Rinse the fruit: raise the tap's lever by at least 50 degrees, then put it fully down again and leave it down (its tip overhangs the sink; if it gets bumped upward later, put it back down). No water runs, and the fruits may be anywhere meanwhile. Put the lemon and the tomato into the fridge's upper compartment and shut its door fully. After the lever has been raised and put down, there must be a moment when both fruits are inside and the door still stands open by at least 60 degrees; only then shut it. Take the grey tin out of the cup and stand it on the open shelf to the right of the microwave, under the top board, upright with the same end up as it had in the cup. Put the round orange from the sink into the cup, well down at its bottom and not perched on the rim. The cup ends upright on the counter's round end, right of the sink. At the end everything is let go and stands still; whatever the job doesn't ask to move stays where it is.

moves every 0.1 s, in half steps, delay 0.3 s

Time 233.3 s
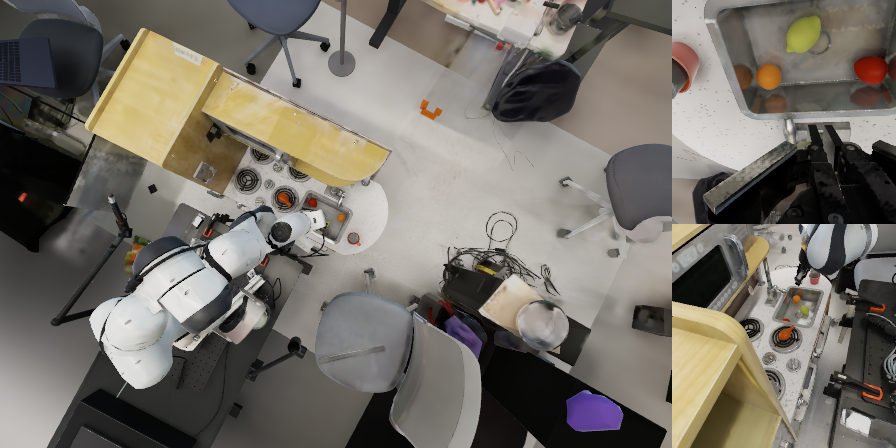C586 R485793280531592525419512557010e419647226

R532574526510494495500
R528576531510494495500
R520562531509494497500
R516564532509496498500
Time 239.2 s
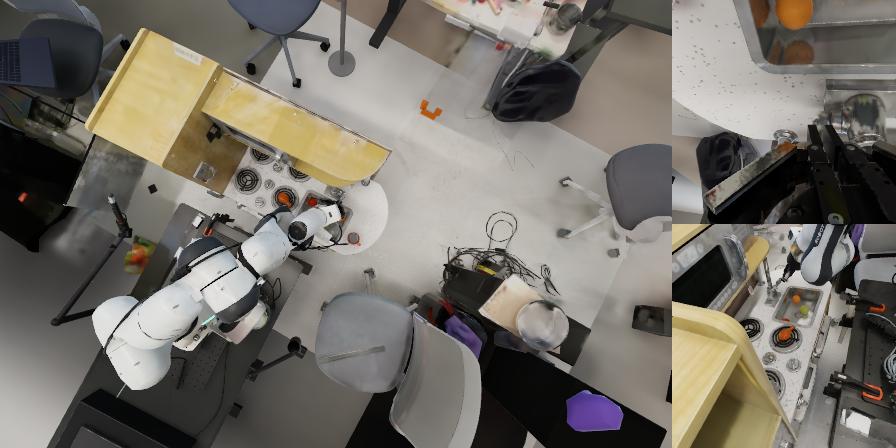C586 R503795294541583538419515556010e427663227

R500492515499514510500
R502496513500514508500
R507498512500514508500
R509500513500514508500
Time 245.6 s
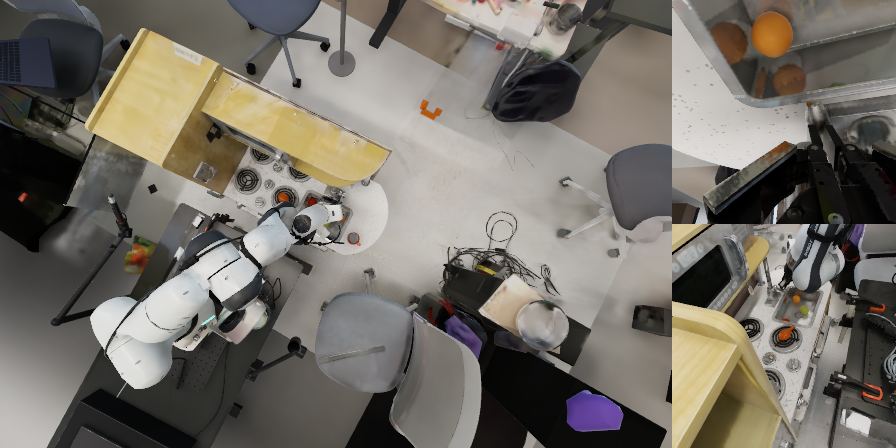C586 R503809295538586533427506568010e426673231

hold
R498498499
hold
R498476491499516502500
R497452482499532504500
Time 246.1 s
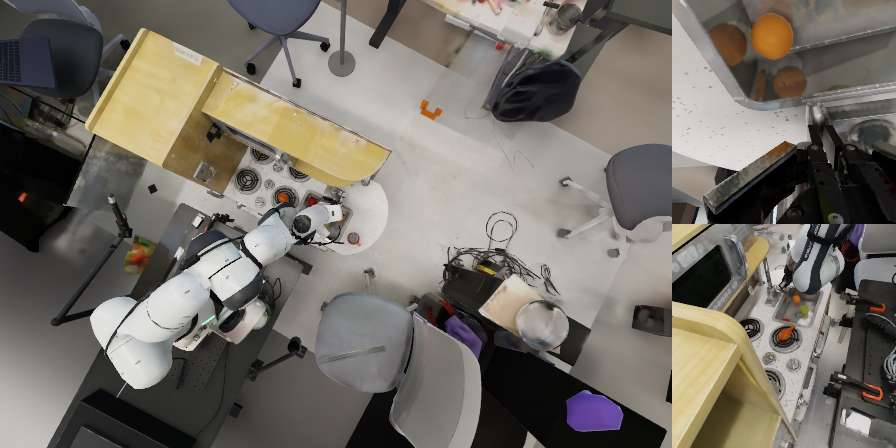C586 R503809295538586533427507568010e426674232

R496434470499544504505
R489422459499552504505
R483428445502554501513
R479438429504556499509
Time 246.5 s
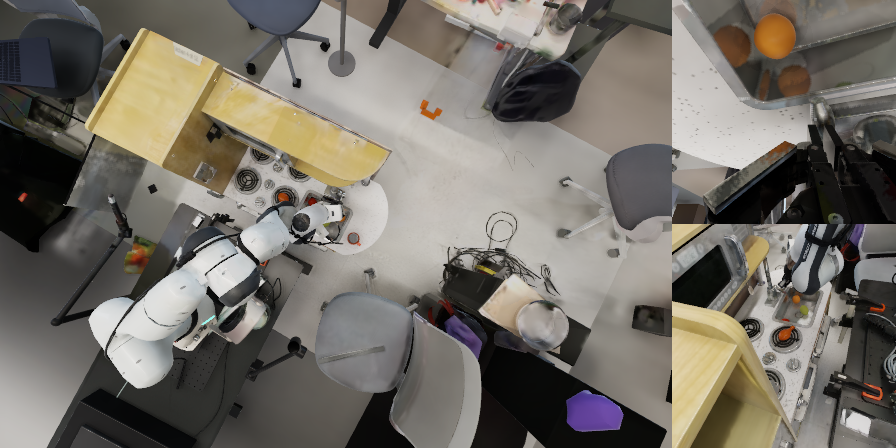C586 R505807294542586528434507575012e422672236

R481452415505556497515
R485462408505556497509
R492468408507554496518
R495470411508554494512
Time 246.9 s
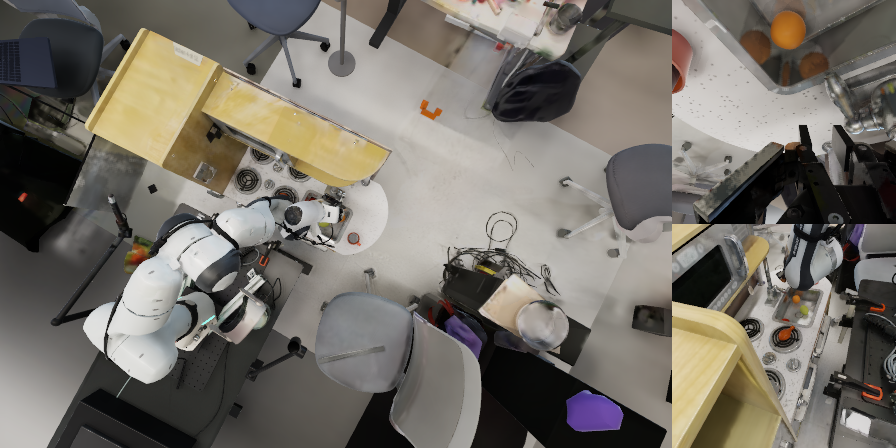C586 R505798288549585517456508590025e412665244

R498476414508554494518
R502480417508554494511
R499490441506540495509
R503498447506536495510
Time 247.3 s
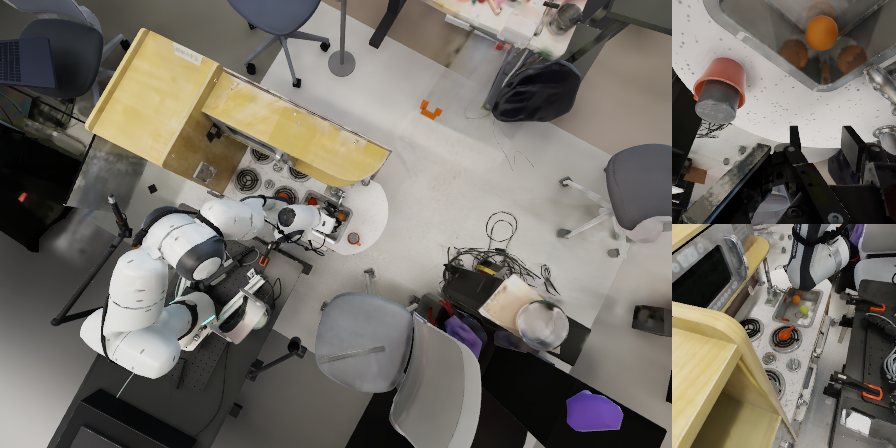C586 R507793275556583505482506598043e403664250

R505506447504532495509
R508508446504532495506
R508508452503526497500
R506508460503522497509
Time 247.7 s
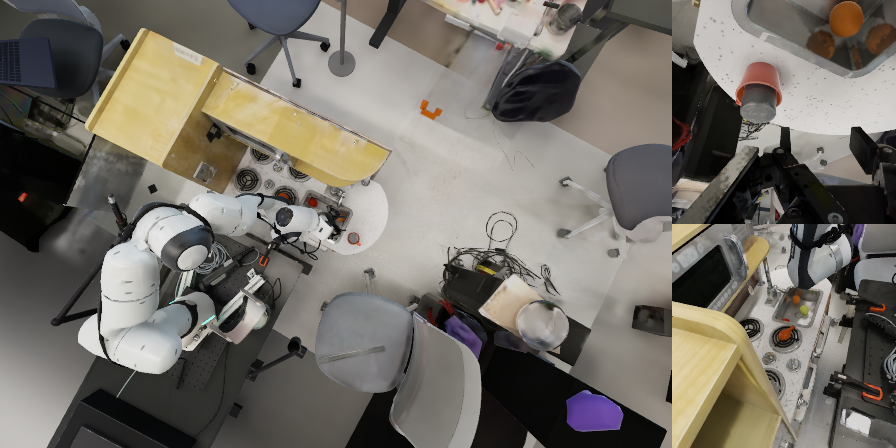C586 R508791268558582497501503600061e397665254

R506508466503520497509e478528517
R505508470501518496507e478530517
R505508476501514498500
R506510479499512498500
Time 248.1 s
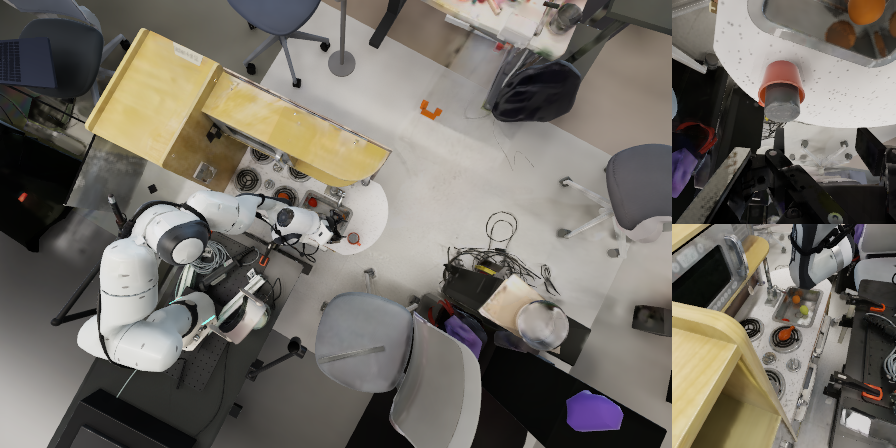C586 R509791262559581491513501599070e394667256

R510510474501516498500e486530513
R511510478501512498500
R506510485501508498500
R505510491501506498500
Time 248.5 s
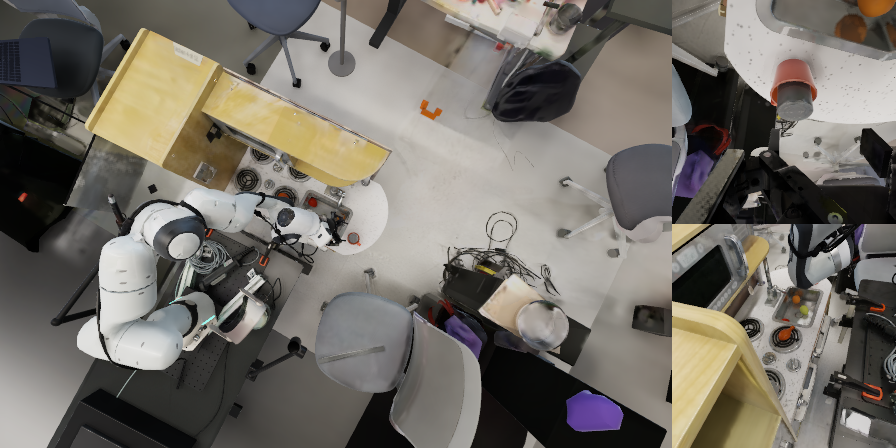C586 R510791259559580488519501598070e391670258

R503510490
R503508490
R503508490
R502508492
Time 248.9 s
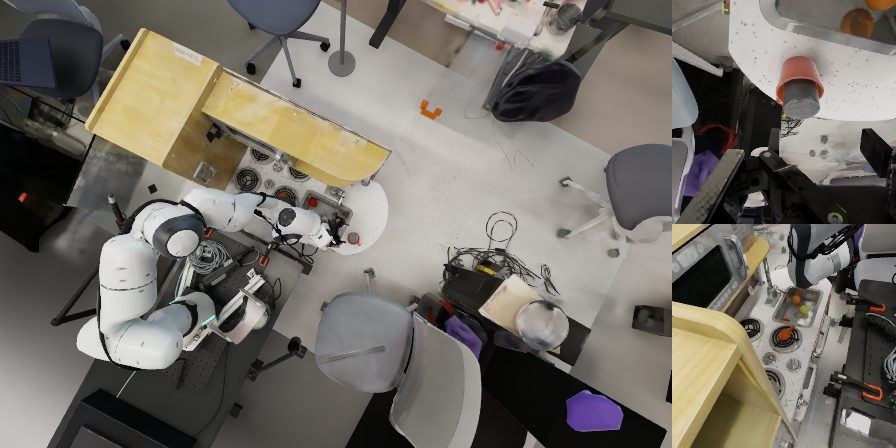C586 R510791258559580487521501598070e390671259

R501506496
hold
hold
hold
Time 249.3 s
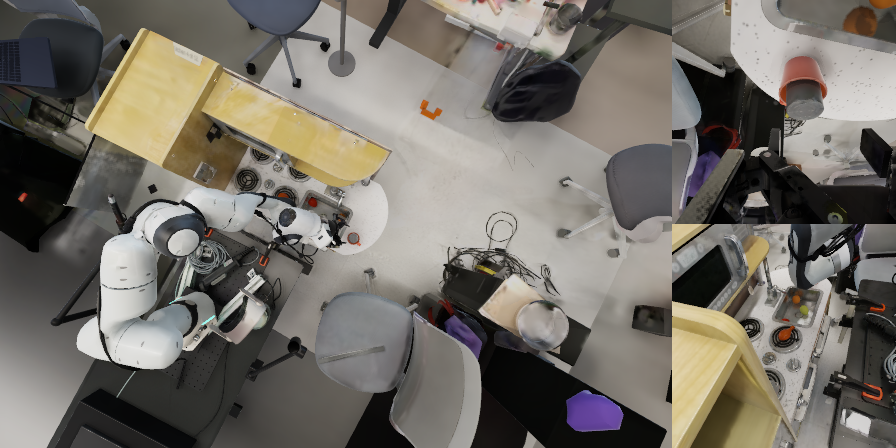C586 R511792257559580486523501597070e390672259

hold
hold
hold
R511516493
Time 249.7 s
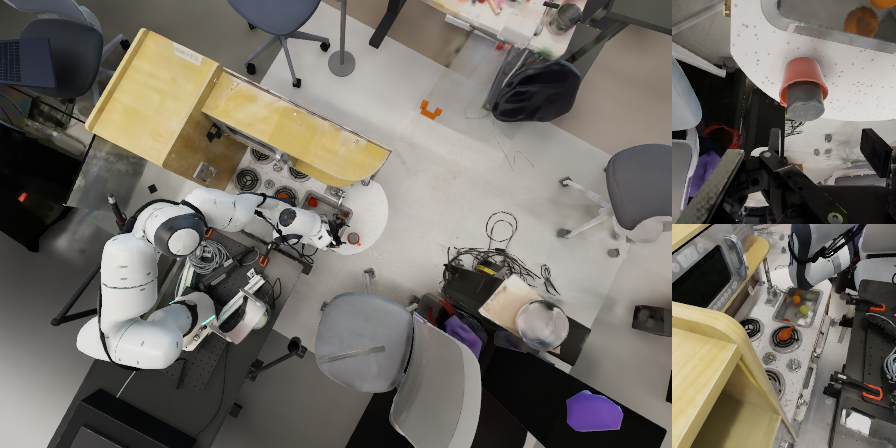C586 R511792257559579485523501597070e390674259

R520532487499498498500
R532546482
R539554482501498496500
R535550487502498494500
R533542493504496495500
R531534501504496495500
R526530504504496495500
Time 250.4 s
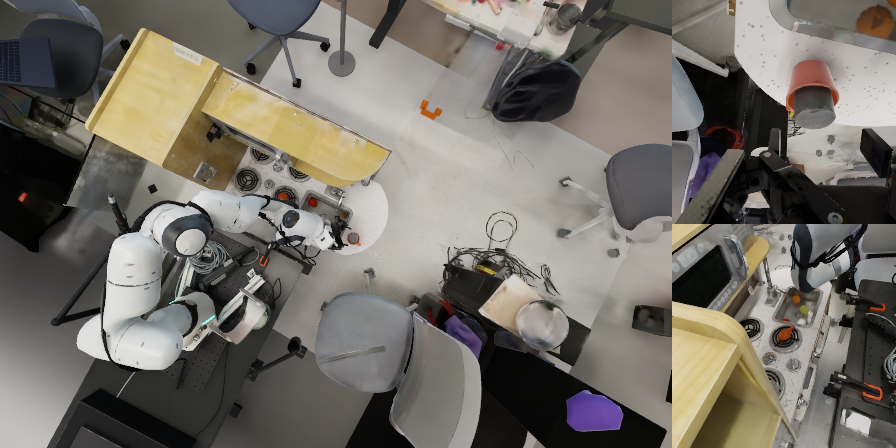C586 R514798254559579484523503597070e393678259

R522520504503496497500
R520520504
R520518504
R520520504
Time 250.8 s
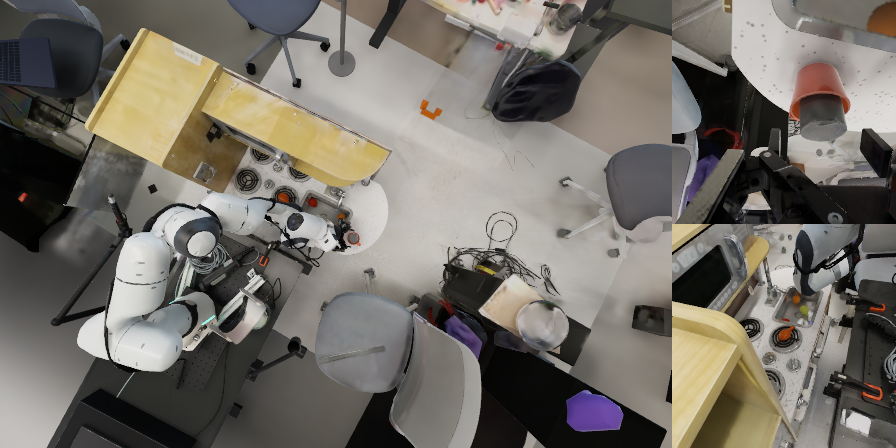C586 R517802253560578484522503597070e396683258

R520522502
R516520501
R514516502
R510512503
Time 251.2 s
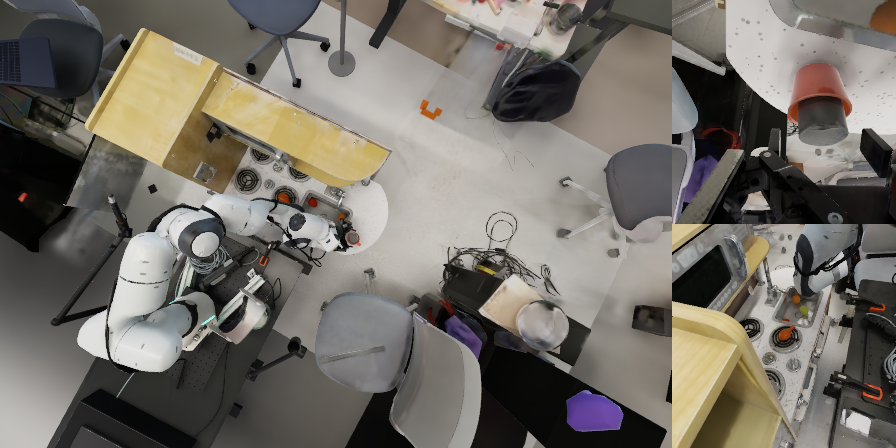C586 R519804253560578484522502597070e397685257

R507508504
R505506504
R505506504
R506504502
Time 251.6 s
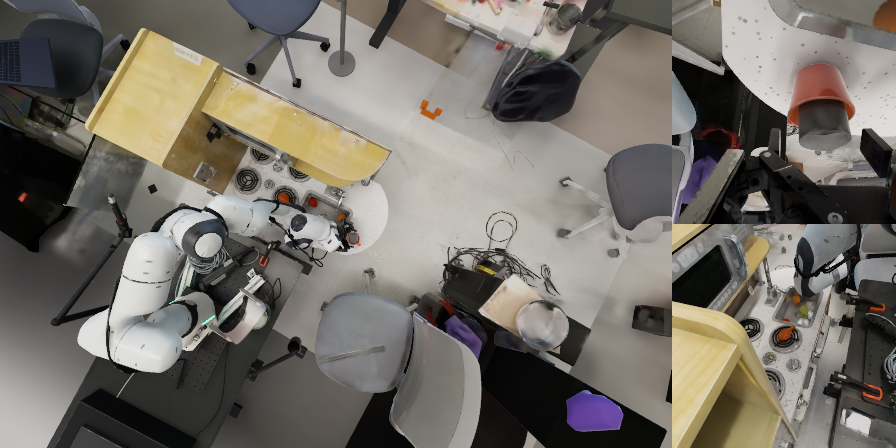C586 R520805253561578485522502598070e398687256

R504502501
hold
hold
R497496503
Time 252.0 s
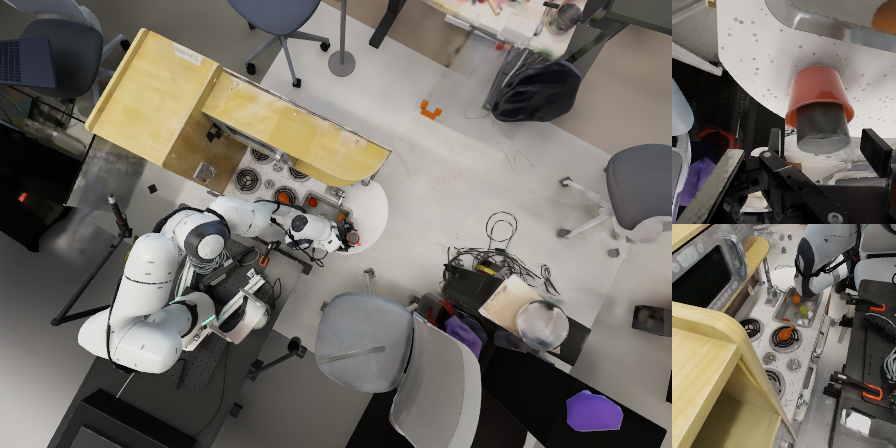C586 R520806253561578486521501598070e399687256

R496496501
R496496501
R496496499
R496496499
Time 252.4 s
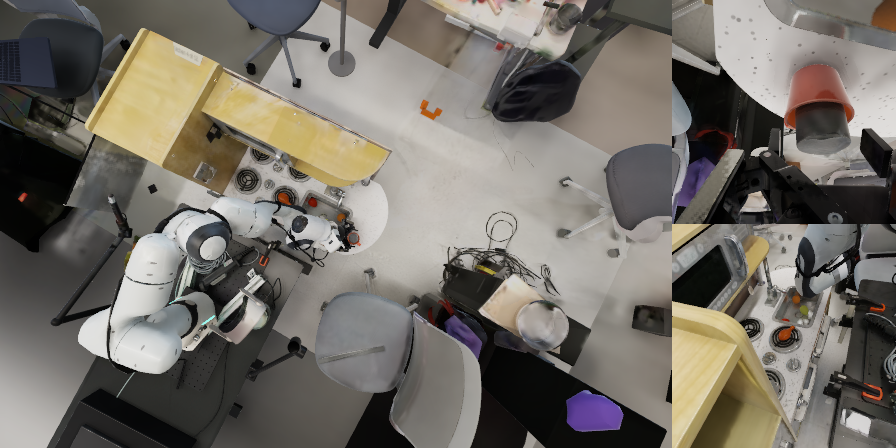C586 R521806254561578486521501598070e400687255

R496498499
R497498497
R495500496
R495500494
R495500496
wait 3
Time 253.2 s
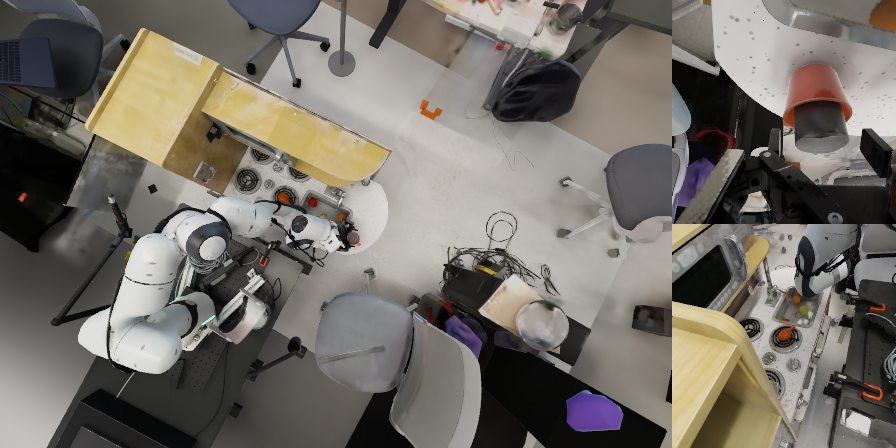C586 R520806254561578486521500598070e400687255

hold
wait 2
R500500500500500500460
R500500500500500500460
R500500500500500500460
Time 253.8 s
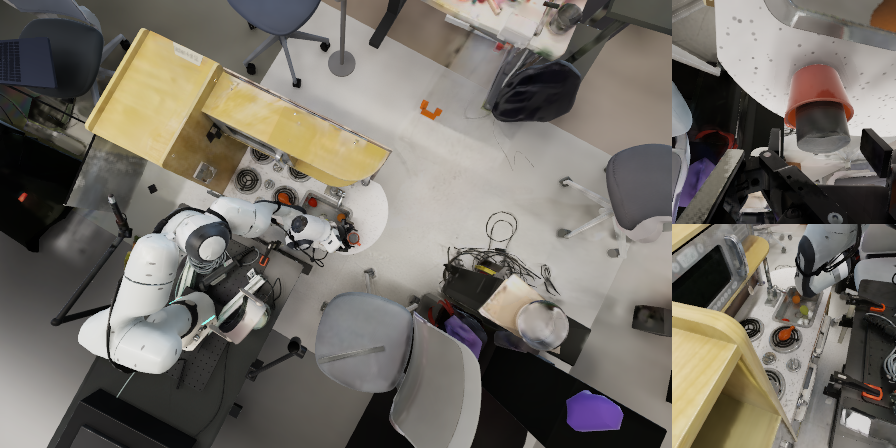C586 R520806253561578486521500598070e400687255

R500500500500500500460
R500500500500500500460
R500500500500500500463
R500500500500500500463
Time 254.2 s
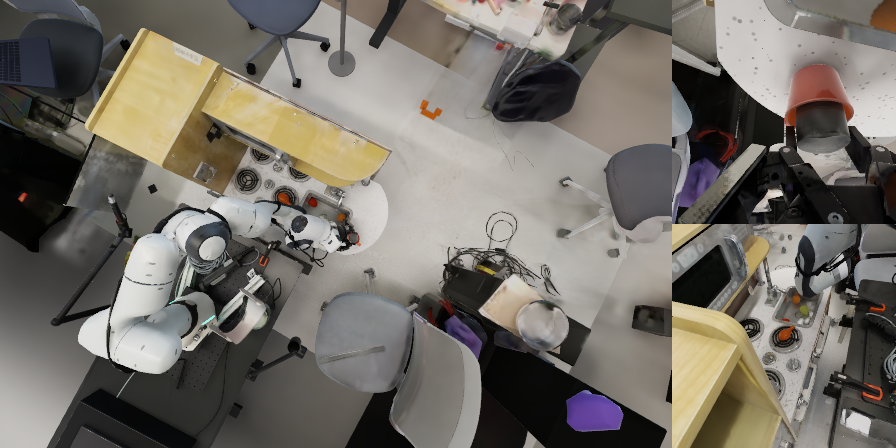C586 R520806253561578486521500598036e400687255

R500500500500500500463
hold
hold
hold
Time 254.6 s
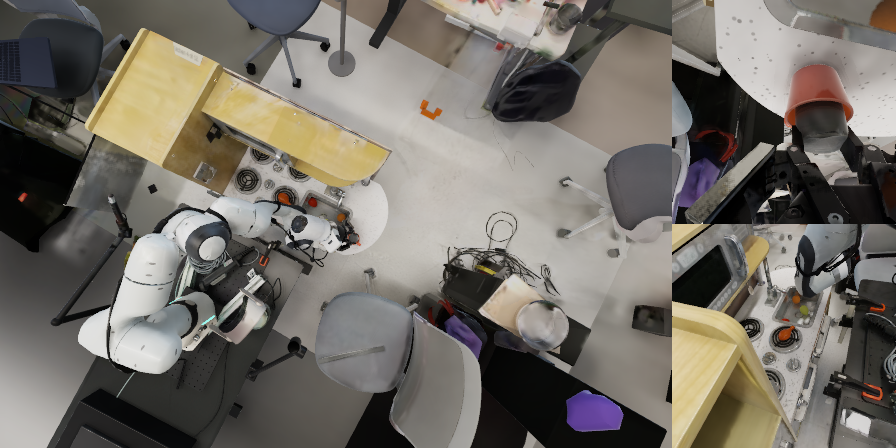C586 R520806253561578486521500598037e400685255

hold
R498480499
R496462501
R493442502
R491428502
R489412501
R488400499
R471386512498488501490
R454376528498476501490
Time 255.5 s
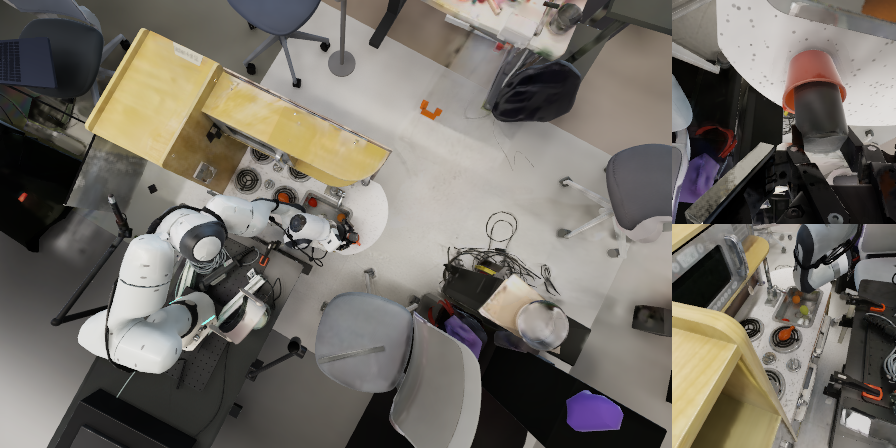C586 R520798255561578487521500598037e399679256

R438372548499464502490
R425372563501456504490
R418378572501450504490
R418378574503448505490
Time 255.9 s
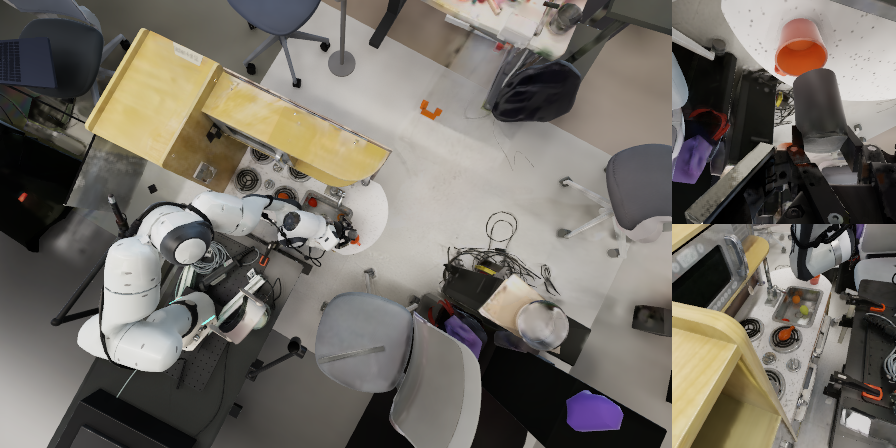C586 R516782259563577492512501599037e396664254

R420382572503448503490
R423386571504448501490
R428392575504448499490
R431398578502450499490
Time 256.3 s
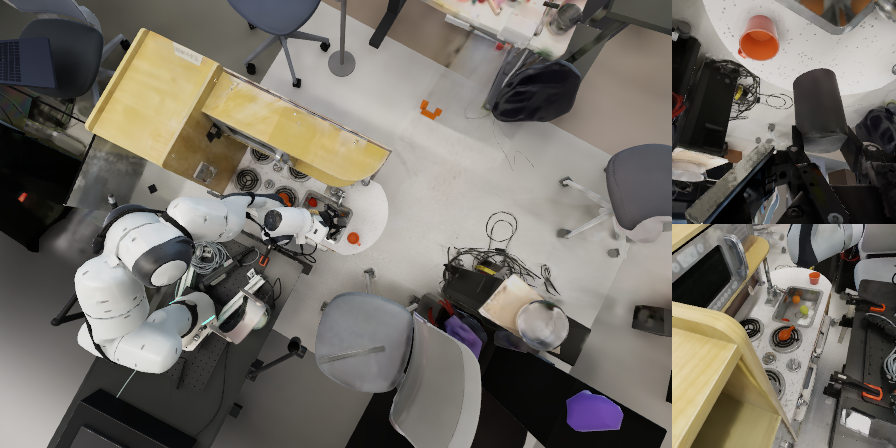C586 R503766273562578509485501599037e394643245

R445416571503456497490
R458430565501462496490
R468446559501466496490
R486468533499478498490
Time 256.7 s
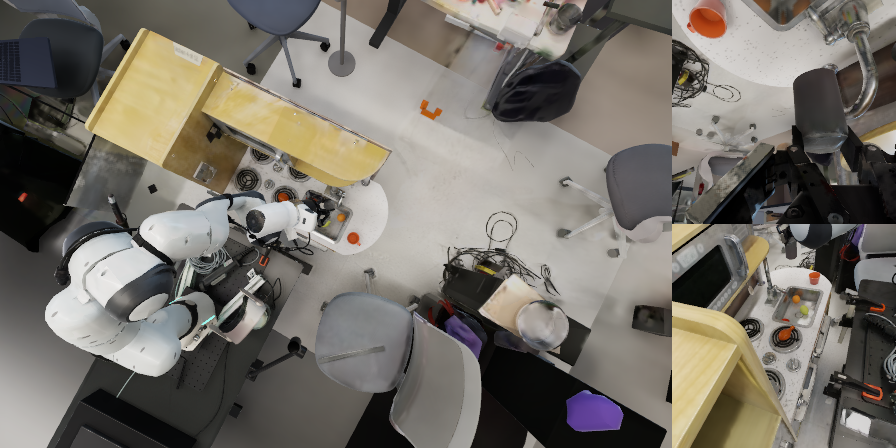C586 R491751288557578527458499591037e393629234

R493476538499478498490
R497480547499478498490
R494478563499474498490
R505482545500482500490
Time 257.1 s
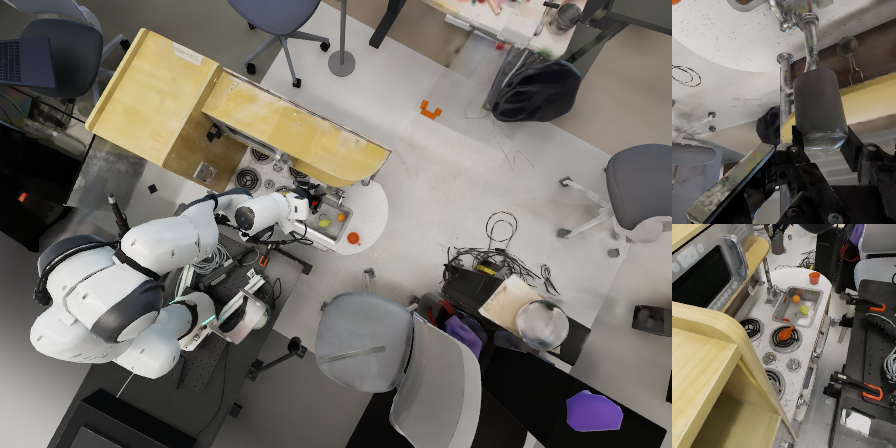C586 R485743299553576537443499582037e392624228

R521492548500486500490
R533502543498490501490
R539510545498490501490
R540516535
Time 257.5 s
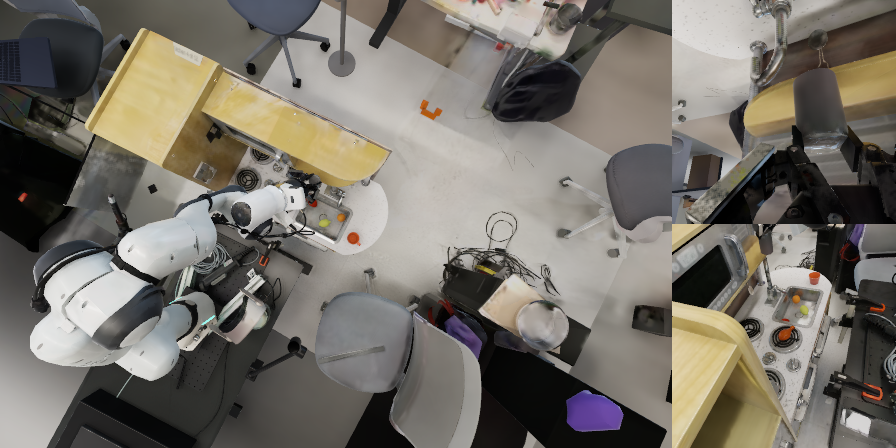C586 R481739308549575544433500574037e393623226

R544528528
R548536521
R549540519
R549538519
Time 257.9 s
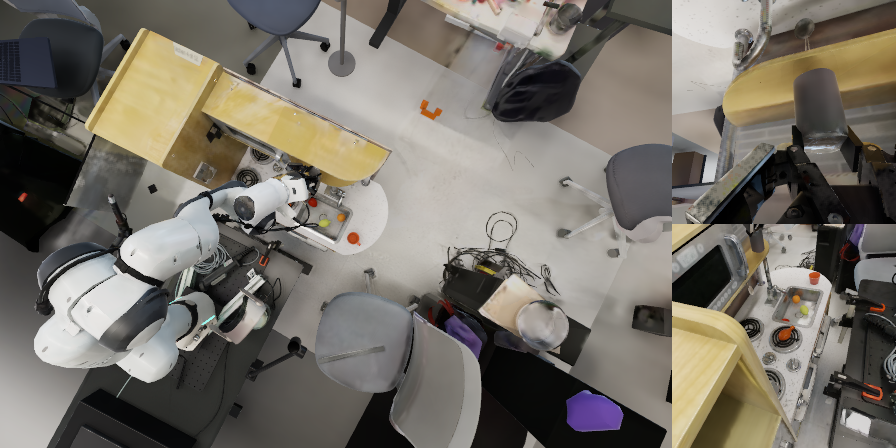C586 R482737314546575547429500570037e395624225

R547536516
R544536513
R541538510
R538540507
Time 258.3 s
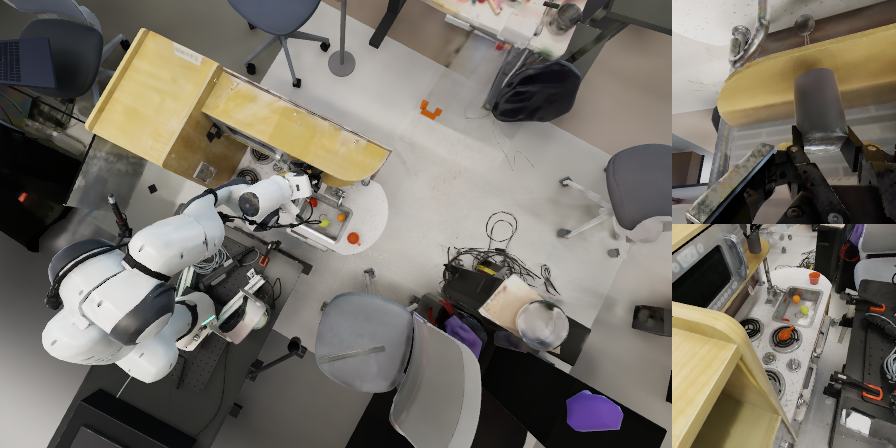C586 R484739316546575547429500570037e397626227

R536536506
R534532504
R533526501
R532524499
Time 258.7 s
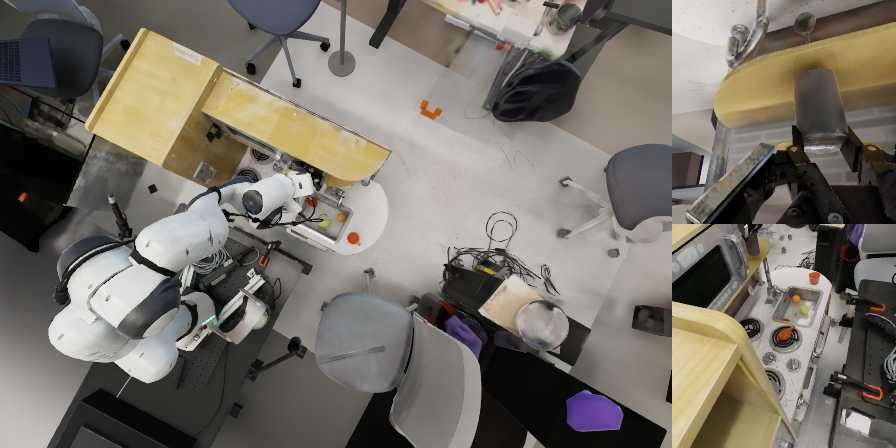C586 R485742318546576546429500570037e398628229

R532522499
R530522498
R525522499
R518516501
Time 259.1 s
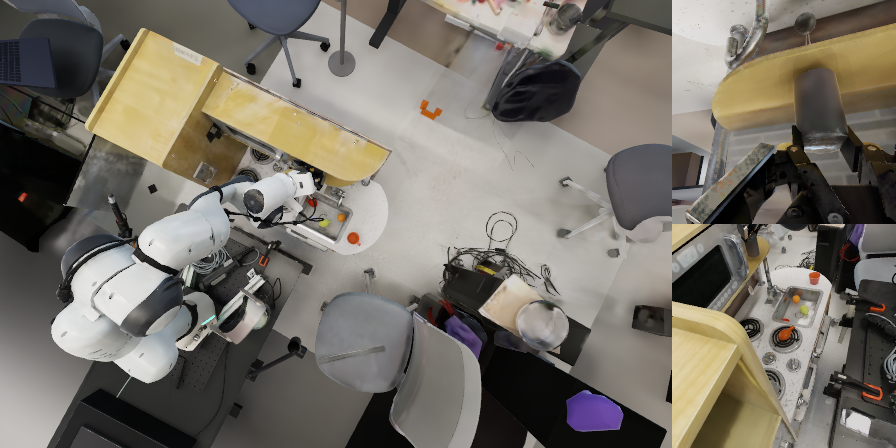C586 R486742318546576546429500570037e399629229

R508508502
hold
R496502501
R494502498
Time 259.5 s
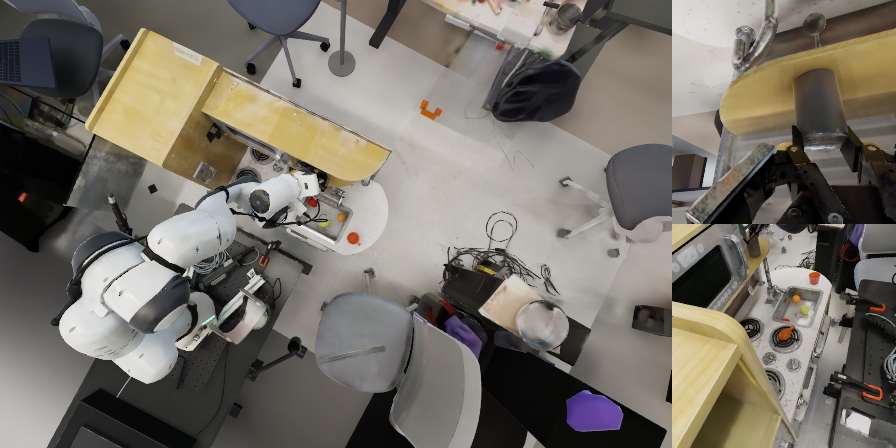C586 R490745318547576545430501571037e401631230

R494502498
R494502498
R494502498
R496502499
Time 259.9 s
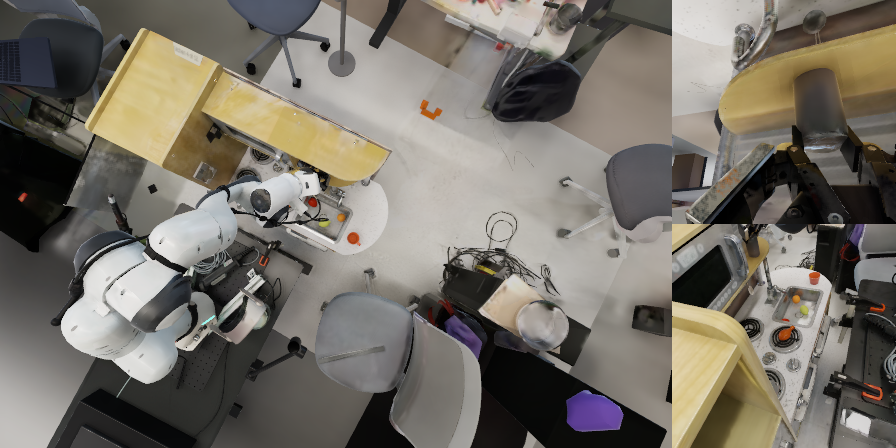C586 R490745318547576546430500571037e401631230

R497502497
R497502497
R497502497
R497502497
R497502497
R497502497
R497502497
R497502497
R497502497
R497502497
R497500497500500500527
R497500497500500500527
R497500497500500500527
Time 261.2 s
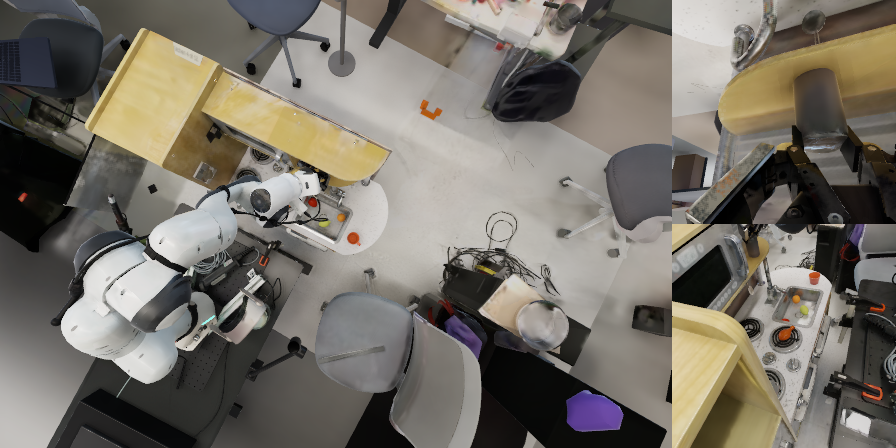C586 R490745318547576546430500571037e401631230

R500494500501500498519
R507486504501500496510
R508484507
R508484507
